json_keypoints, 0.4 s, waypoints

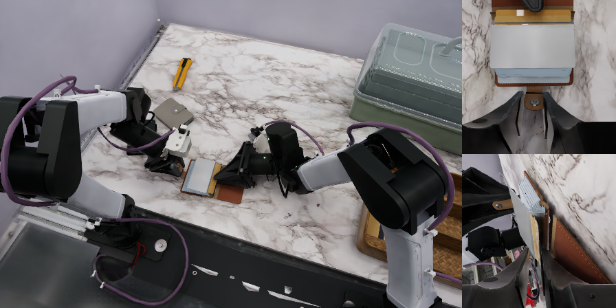R 206 138 28, -8 92 -38, 2 -38 -92, 12. L 191 244 39, 5 -74 -67, -100 -7 0, 20. Camera -119 0 714, 49 16 -85, 30 -95 -1
{"right": {"points": [216.1, 27.5, 73.6, 206.0, 144.1, 42.8, 206.5, 132.0, 13.3]}, "left": {"points": [184.9, 332.9, 119.7, 171.5, 242.5, 39.4, 211.2, 245.3, 39.4]}}

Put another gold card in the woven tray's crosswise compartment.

{"right": {"points": [214.8, 29.2, 67.0, 205.4, 145.6, 35.2, 205.6, 133.2, 5.7]}, "left": {"points": [185.4, 333.4, 119.1, 175.7, 242.8, 39.5, 207.1, 245.1, 39.3]}}
